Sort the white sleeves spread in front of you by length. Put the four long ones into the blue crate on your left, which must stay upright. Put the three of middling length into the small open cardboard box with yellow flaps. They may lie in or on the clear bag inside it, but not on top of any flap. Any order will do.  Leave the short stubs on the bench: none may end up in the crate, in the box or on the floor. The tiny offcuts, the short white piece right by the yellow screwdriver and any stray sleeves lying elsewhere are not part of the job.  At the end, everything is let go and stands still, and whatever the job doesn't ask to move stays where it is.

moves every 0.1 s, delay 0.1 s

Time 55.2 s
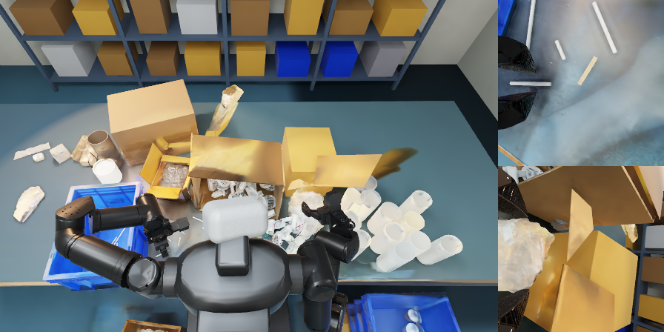C556 R576776398478556580595495529092e567770279 L408826351491599495547500412025e369705329

L500503500
hold
hold
hold
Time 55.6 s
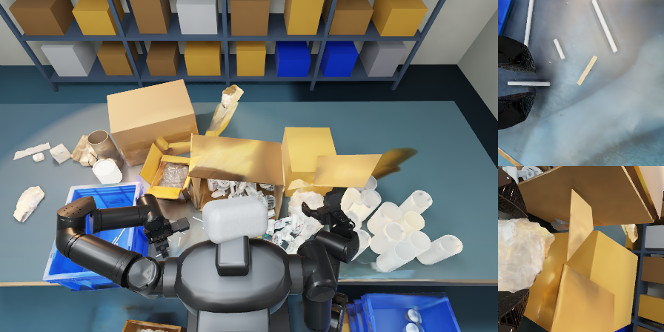C556 R576776398478556580595495529092e567770279 L408827351491599495547500412025e370706329

hold
L500500499500500500475
L500500499500500500475
L500500499500500500483
hold
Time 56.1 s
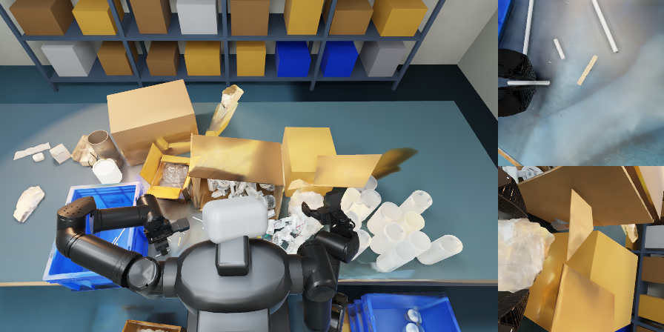C556 R576776398478556580595495529092e567770279 L408827351491599495547500412004e370706329

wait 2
L501493501
L502487502
L504477509501500499497
L506471512502499498497
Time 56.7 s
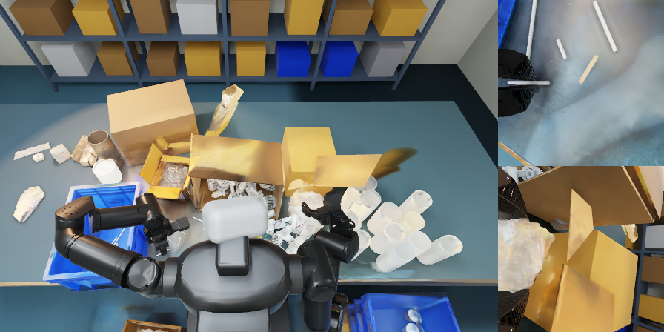C556 R576776398478556580595495529092e567770279 L408824351491599495547499412004e369704328

L508462524505496495497
L509456533507494493497
L507449541509493492497
L505445542509492492497
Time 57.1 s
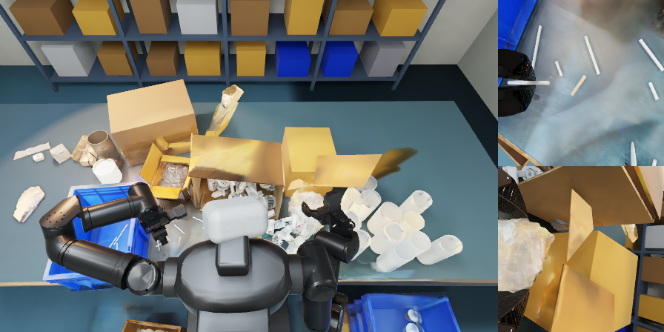C556 R576776398478556580595495529092e567770279 L411808360499600500553501415004e366699323

L503444544509491492497
L502444545508490491497
L500448549506491492497
L499451552506491493497e506477509
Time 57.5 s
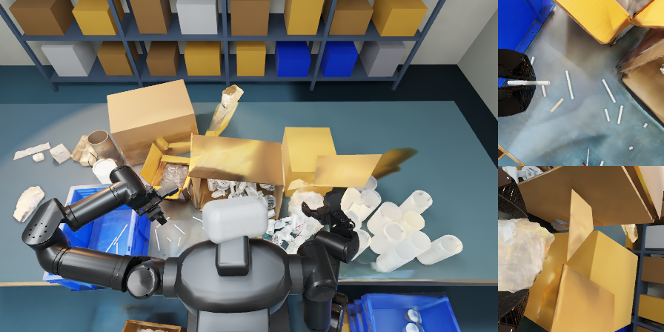C556 R576776398478556580595495529092e567770279 L413787376511599510563501422004e365694318

L498462559507493497497e512474521
L496473564507495501497
L498485566507497502497
L499491567507498503497
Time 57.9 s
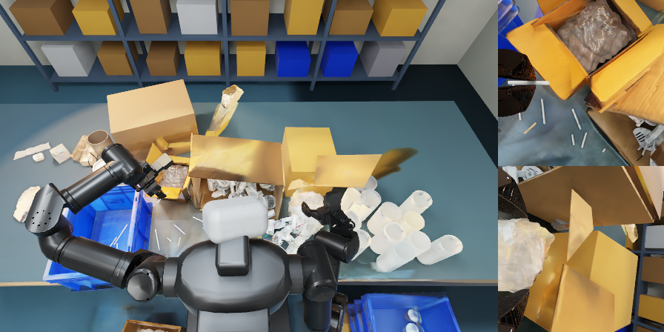C556 R576776398478556580595495529092e567770279 L411773400513597521569506428004e369686326

L498509561505499503497
L498523559504500503497
L496537542
L496541532500500502497
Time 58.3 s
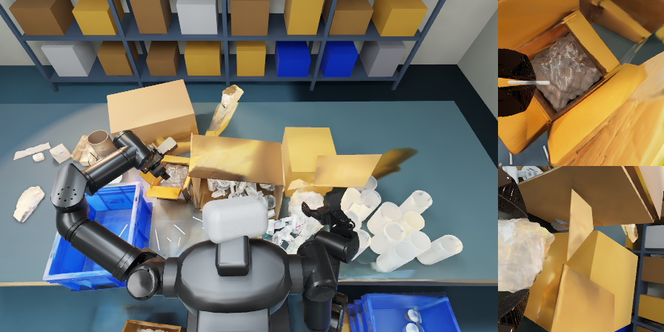C556 R576776398478556580595495529092e567770279 L410778425509595528570514430004e378685340

L495536521499501502497
L496529516499501502497
L497519512
L498513507500501501497
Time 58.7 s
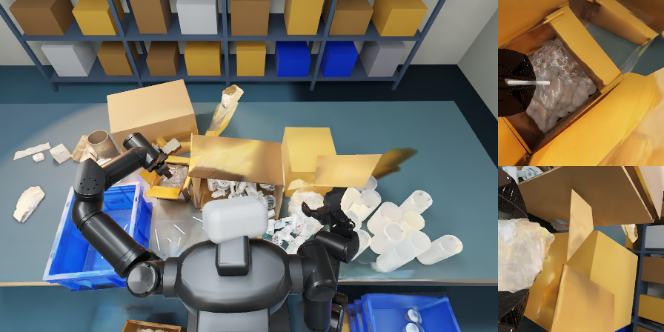C556 R576776398478556580595495529092e567770279 L409791434507596528568515429004e384690348

L499506504
L500502501
hold
hold
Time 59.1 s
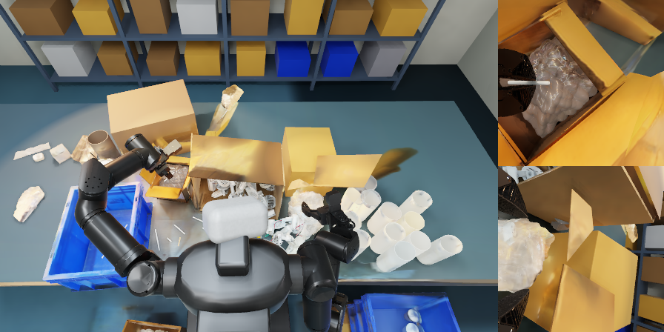C556 R576776398478556580595495529092e567770279 L408793435507596528568516428004e386691350

hold
L500499501500500500523
L500498501500500500523
L500497498500497500519
L500496496501495499507
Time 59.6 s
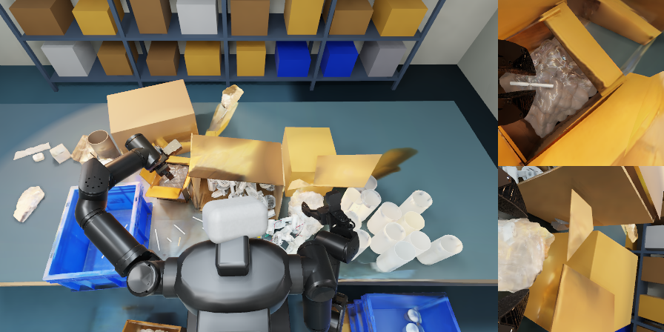C556 R576776398478556580595495529092e567770279 L408793435507596528568516429021e385691350

L501491491502493497500
L500488487502490496500
L500484483502488495500
L501481481503488495500
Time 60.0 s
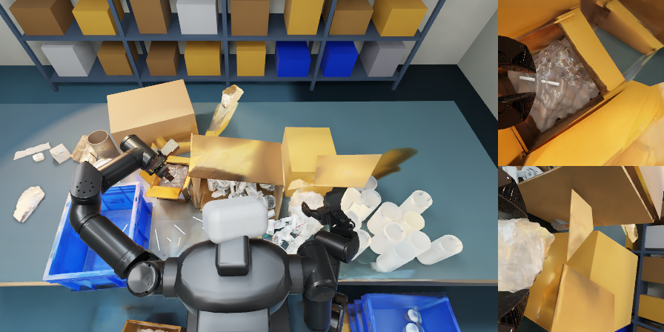C556 R576776398478556580595495529092e567770279 L408790431506595531577515438025e381691345

L500480480504488494500
L501480479504488494500
L500482478503487494500
L501482478504487493500
